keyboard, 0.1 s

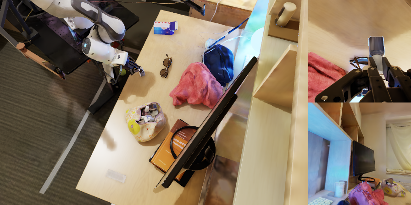R -88 1064 746, 63 76 16, -34 8 94, 16. Camera 1138, -1 89 45, 100 1 0

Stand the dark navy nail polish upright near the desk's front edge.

> x10
